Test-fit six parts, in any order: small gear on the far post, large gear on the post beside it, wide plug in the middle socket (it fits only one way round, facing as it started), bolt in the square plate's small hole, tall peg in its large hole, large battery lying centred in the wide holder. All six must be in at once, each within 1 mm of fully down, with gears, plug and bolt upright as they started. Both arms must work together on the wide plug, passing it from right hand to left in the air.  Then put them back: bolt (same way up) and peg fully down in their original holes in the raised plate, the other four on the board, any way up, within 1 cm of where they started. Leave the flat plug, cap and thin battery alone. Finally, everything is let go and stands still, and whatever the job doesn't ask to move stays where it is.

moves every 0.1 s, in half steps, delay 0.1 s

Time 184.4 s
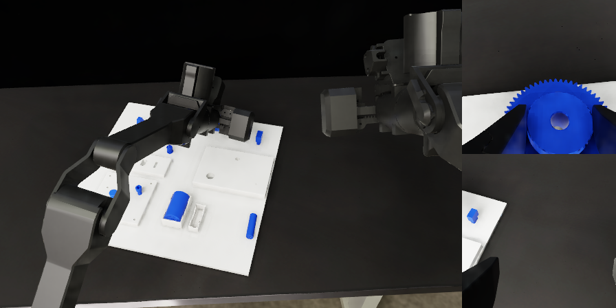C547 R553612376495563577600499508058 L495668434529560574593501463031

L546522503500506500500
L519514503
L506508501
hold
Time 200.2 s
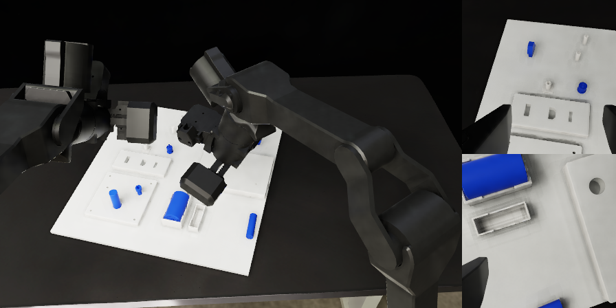C547 R491652377476595521550493586069 L447626387504564576600502492048

R411558499483458485500 L416444419500484500500
R439540500489470490500 L426448426500484500506
R462524500492480494500 L433452434500486500500
R482510500496492498500 L454466454500490500500
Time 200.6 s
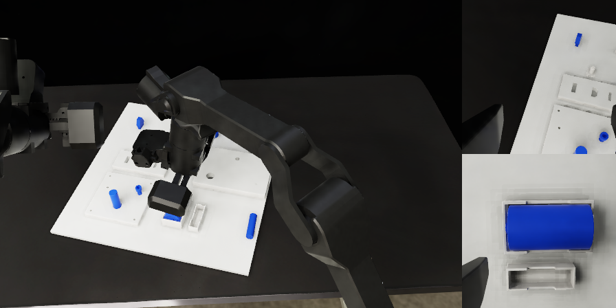C547 R476662376482598505526500597069 L430615372496564577600503504056

R493504501 L470478471
L489490487
L496496495
hold
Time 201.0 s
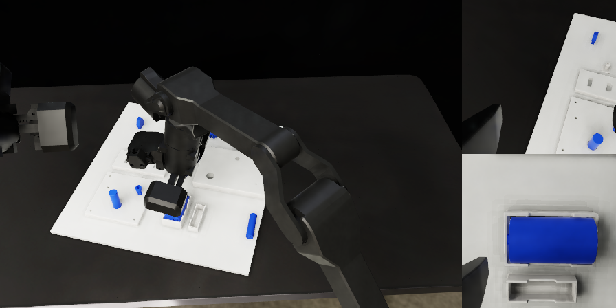C547 R474663376482598504524501597069 L425611367493564577600503507057

hold
hold
R500506500
R498514499
R497528501
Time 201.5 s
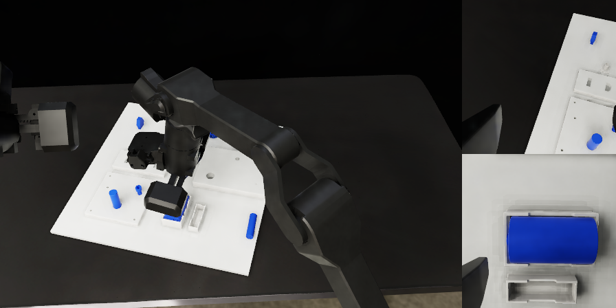C547 R474664376482598504524501597069 L425610367493564577600503507057

R495538502
R496538503
R497534501
R498522499
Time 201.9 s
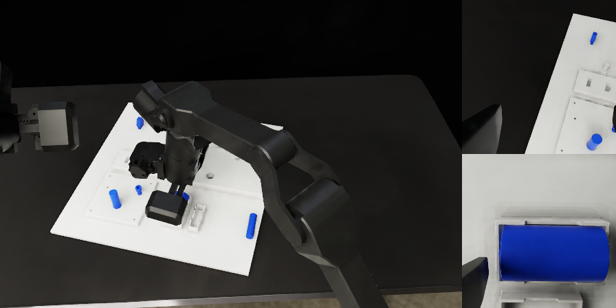C547 R474671377482598504523500597069 L425610367493564577600503507057

R498514499
R498508499498500499486
R500502500498500499486
hold
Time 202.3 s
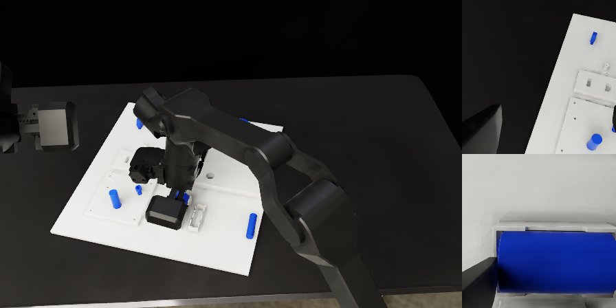C547 R473673377482598504523501597058 L425610367493564577600503507057

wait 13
R500498500
R502492501502500501494
R500488500500500500494
R500478500500500500494
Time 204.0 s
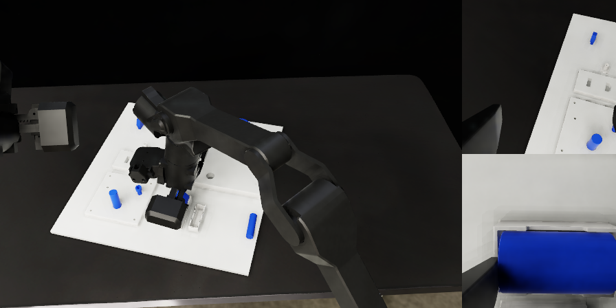C547 R473672377482598503523501597057 L425610367493564577600503507057

R499470502502500501504
R510468498
R518464496
R540474487
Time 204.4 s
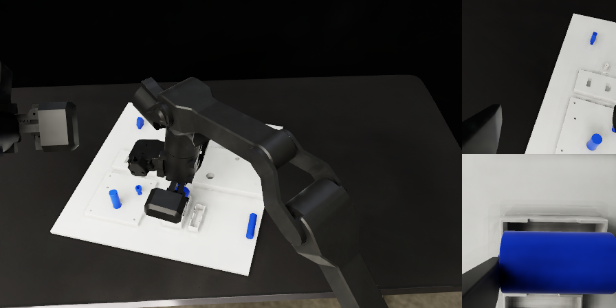C547 R474667376482598504524501597056 L425610367493564577600503507057

R557486482
R571504480501502498500
R578518479
R574526478
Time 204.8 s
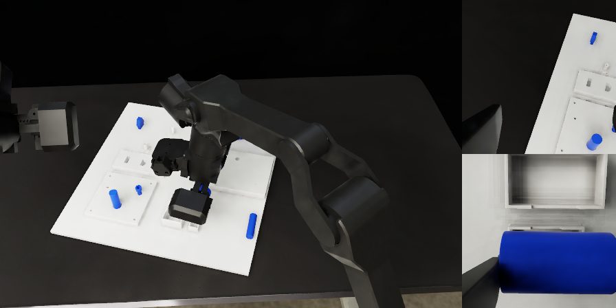C547 R488666372483598504525501597056 L425610367493564577600503507057

R569528479
R548524486
R531520491
R513512496
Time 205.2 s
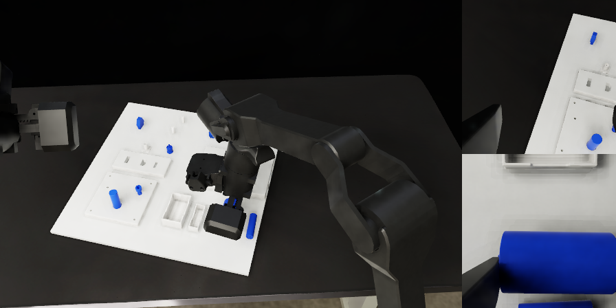C547 R499670369483598504525501597056 L425610367493564577600503507057

R505506498
hold
hold
hold
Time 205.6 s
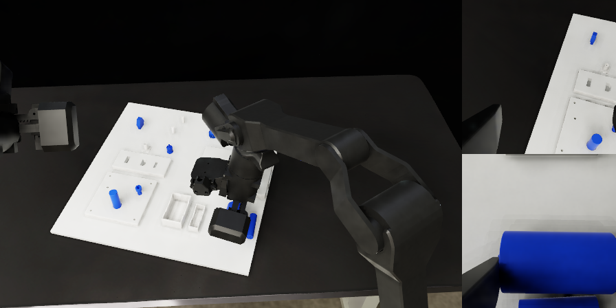C547 R500672369482598504525500597056 L425610367493564577600503507057

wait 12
R500504500
R499506502
R499508502500502500507
R499508502
R500506500500500500509
R500506500
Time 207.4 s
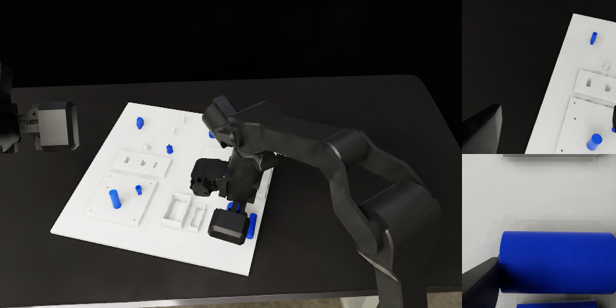C547 R500673369482598504525500597056 L425610367493564577600503506057

R500504500498500499514
R500502500498500499510
hold
hold
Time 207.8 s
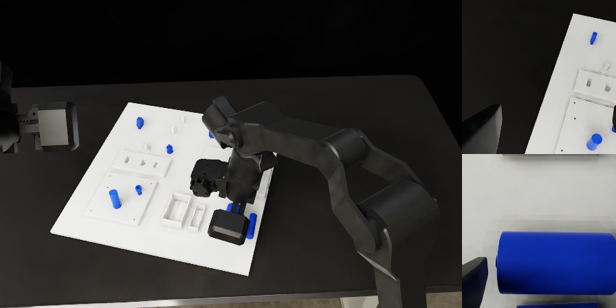C547 R500673369482598504525501597064 L425610367493564577600503506057

hold
hold
hold
R500494500
R500490500
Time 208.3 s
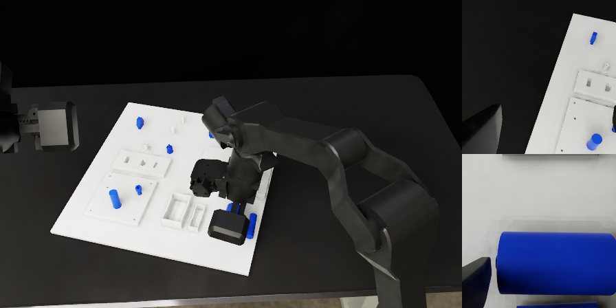C547 R500673369483598504525501597066 L425610367493564577600503506057

R490474502504504502500
R479460502507506504500
R446452508516512513492
R424452513523518521492
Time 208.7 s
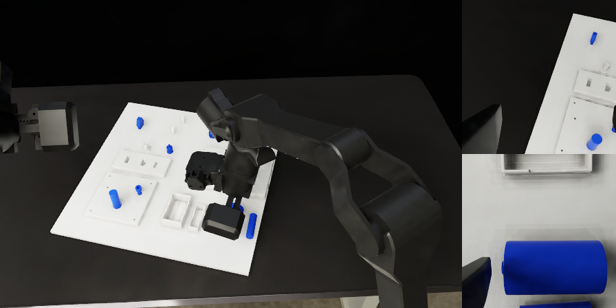C547 R495667370480597509529497596060 L425610367493564577600503506057

R400466516526524529490
R390476518527526534494
R387486518525524540491
R390492518522522540493
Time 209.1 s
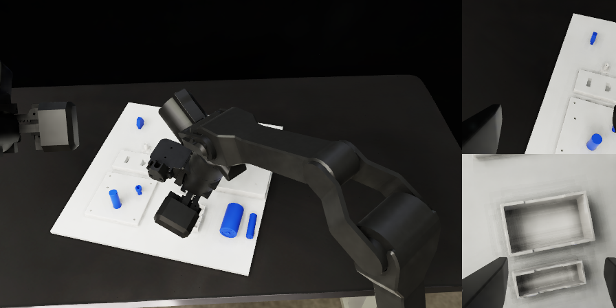C547 R476662373464589529544488589047 L425610367493564577600503506057

R397500517515522541491
R400506516512520542500
R414510514509516540495
R423514510506512537500
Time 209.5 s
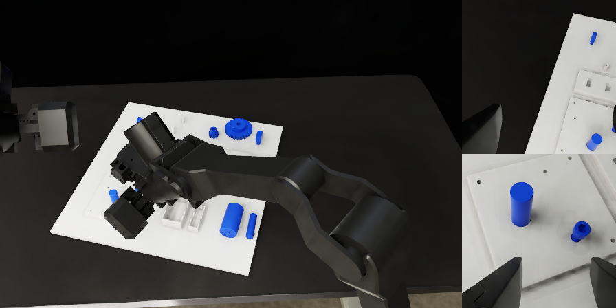C547 R455662376446572545559494581035 L425610367493564577600503506057

R450512510505508525500
R468510506503506515500
R486504502501502507500
R496502500
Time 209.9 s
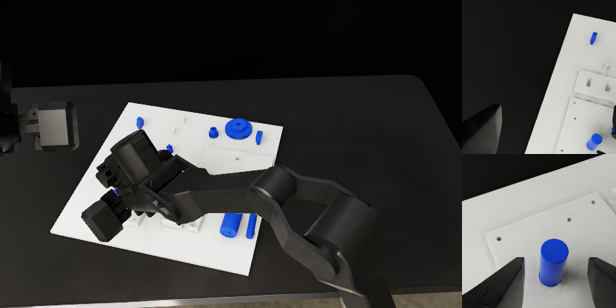C547 R446665378439561550564501577032 L425610367493564577600503506057

hold
hold
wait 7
R496506503
R495512506
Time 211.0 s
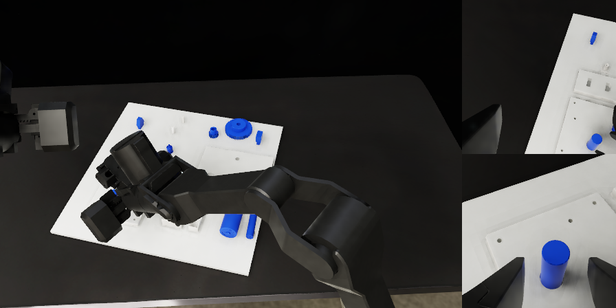C547 R446665378439561550564501577032 L425610367493564577600503506057

R490522511
R486528513
R488530510500500500493
R489526508500500500493
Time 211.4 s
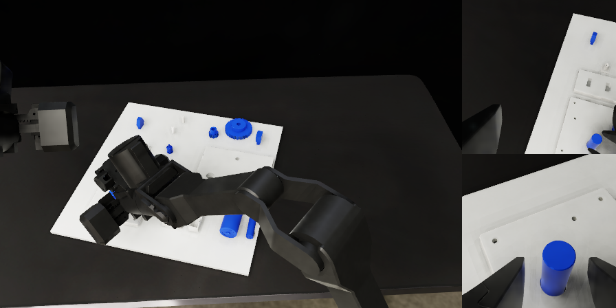C547 R444670380439561550564501577030 L425610367493564577600503506057

R494518504500500500495
R498510504
R499504502500500500488
R502502501500500500491
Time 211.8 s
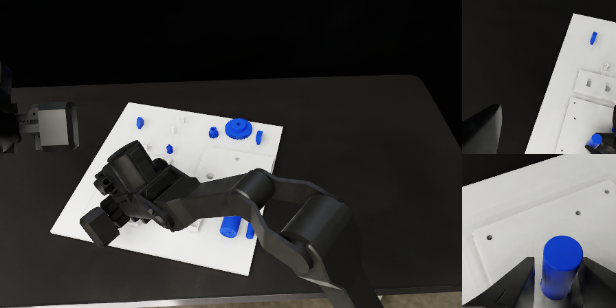C547 R443673380439561550564501577019 L425610367493564577600503506057

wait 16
R500500500
R499498502
R500492500500500500495
R497484501502500501495
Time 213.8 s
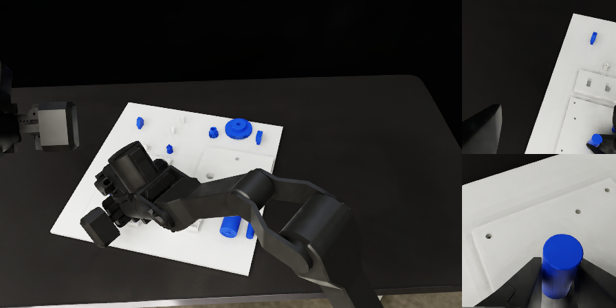C547 R443673380439561550564501577015 L425610367493564577600503506057

R511472505500504500494
R522460509500506500504
R551456519500510500500
R573462529500516500500
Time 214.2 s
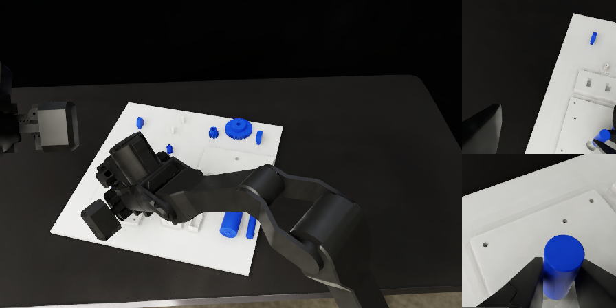C547 R447667382440561552566501575014 L425610367493564577600503506057

R595474538500520500500
R609486542500522500500
R617500544500524500500
R616506546500524500500
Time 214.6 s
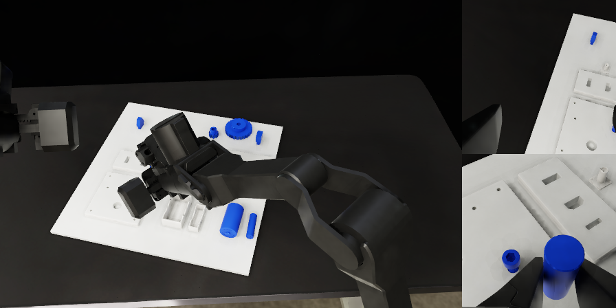C547 R466663389448562559576501565014 L425610367493564577600503506057

R601516540500520500500
R588522534500518500500
R560522524502512501500
R535518516502508501500
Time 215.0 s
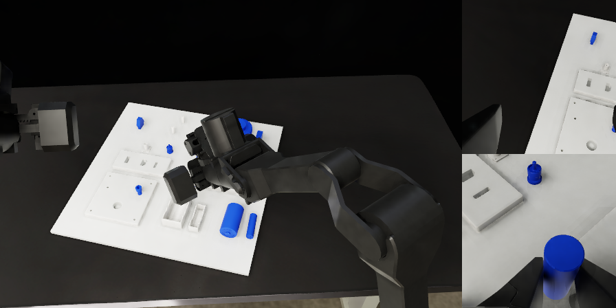C547 R487667397458562566585501553014 L425610367493564577600503506057

R511512505
R502506501
hold
hold
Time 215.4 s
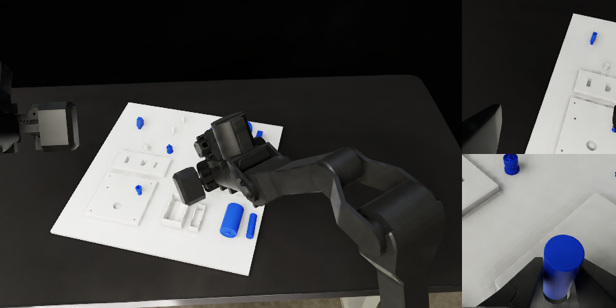C547 R488669398458561567585501552014 L425610367493564577600503506057

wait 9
R502502501498500499500
R502504501496498498500
R502504501
R500506500496500498500
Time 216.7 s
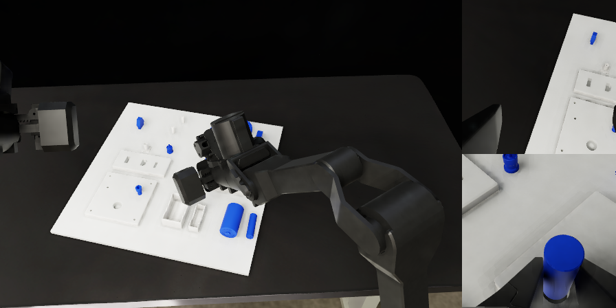C547 R488669398458562566585502552014 L425610367493564577600503506057

R498506499
R500506500
R500506500
R502508501
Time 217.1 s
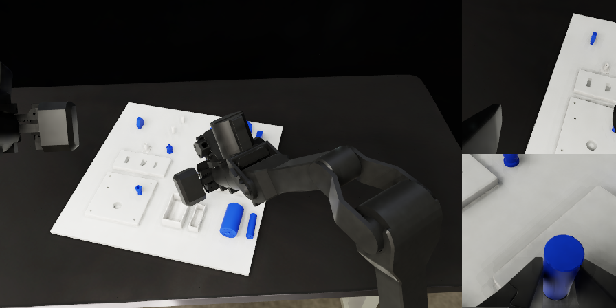C547 R488671398459563565585502552014 L425610367493564577600503506057

R502504501
hold
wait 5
R498506499
R499514502
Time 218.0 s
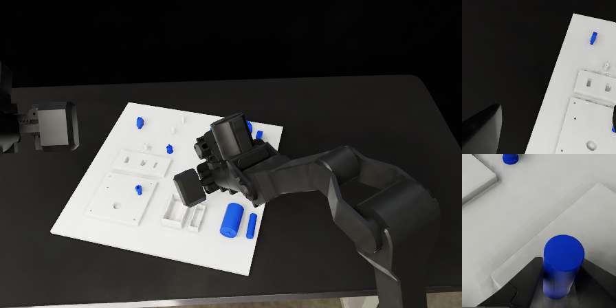C547 R488671398459564565585502552014 L425610367493564577600503506057

R499516502
R500512500
R500506500500500500514
R500504500500500500511
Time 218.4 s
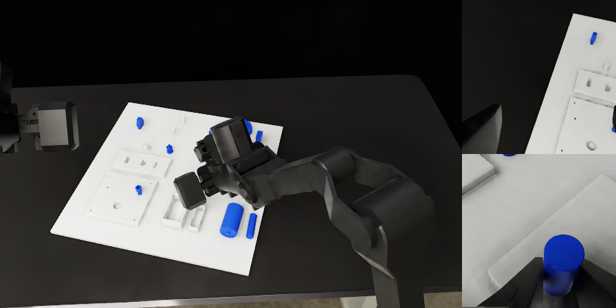C547 R488674398459564565585502552016 L425610367493564577600503506057

R500502500500500500506
hold
hold
hold
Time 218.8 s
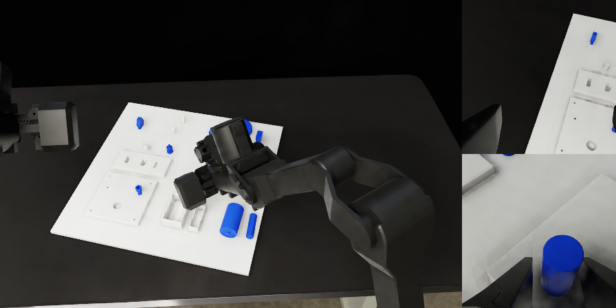C547 R488674398459564565585502552024 L425610367493564577600503506057

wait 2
R500496500
R500490500
R500476500
R500460500
R489450495500498500500
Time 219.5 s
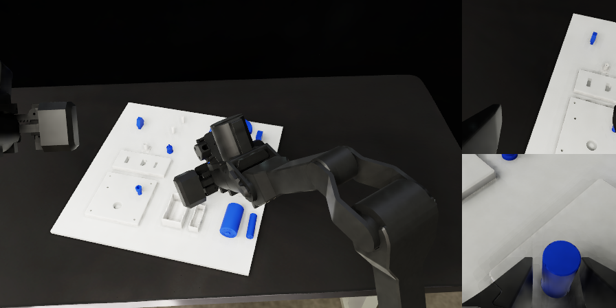C547 R488671398459564565585502552024 L425610367493564577600503506057

R480442492502496501500
R451452482504490502500
R433466472505486503500
R409492462506480505500
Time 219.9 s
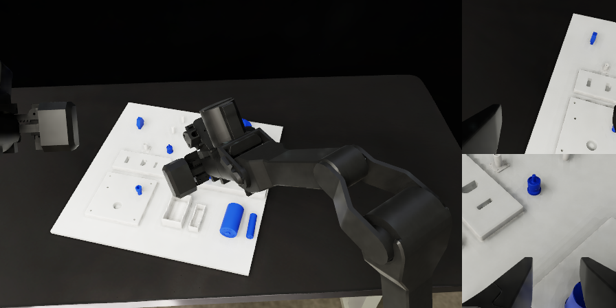C547 R480661395454562564582501558024 L425610367493564577600503506057

R398510459506478505500
R401520460506478505500
R412522466504482505500
R439516478503488504500
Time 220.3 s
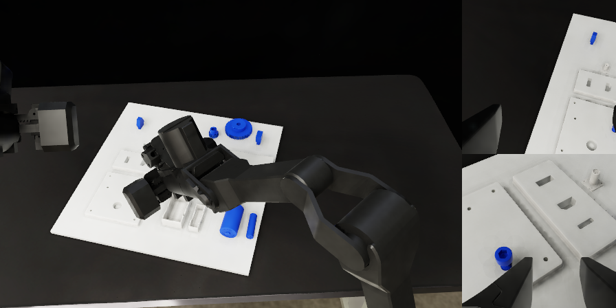C547 R461664387443558559573501569024 L425610367493564577600503506057

R463510485504492502500
R483502494
R494500499
hold
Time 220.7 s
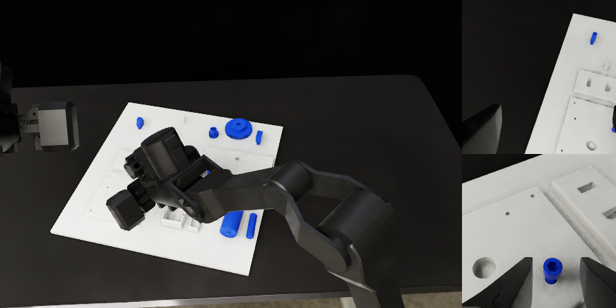C547 R456666385441557557570501571024 L425610367493564577600503506057

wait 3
R496504503
R495510506
R490520511
R486528513
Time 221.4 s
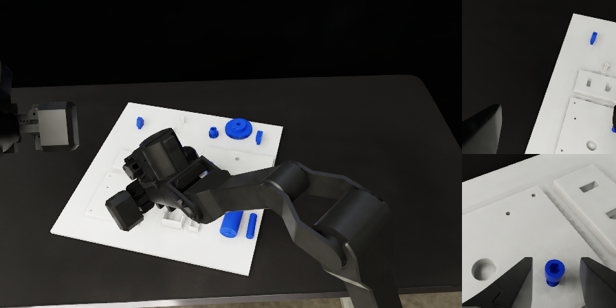C547 R455667386441557557570501571024 L425610367493564577600503506057

R489530512
R491528509
R495516504500500500496
R498510504
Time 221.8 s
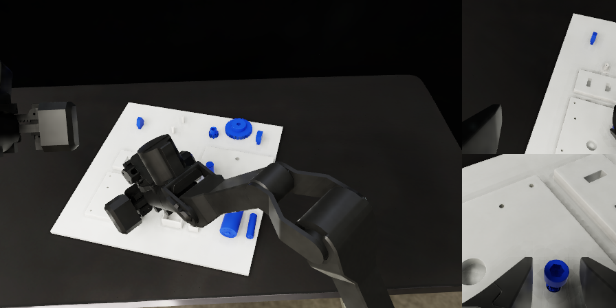C547 R453673388441557557570501571023 L425610367493564577600503506057

R497504501500500500487
R500504500500500500492
R500502500
hold
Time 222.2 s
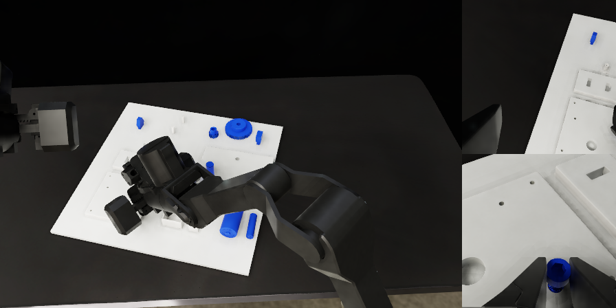C547 R453674388441557557570501571011 L425610367493564577600503506057

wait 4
R500498500
hold
R500494500
R500488500
R505476503
R510470503
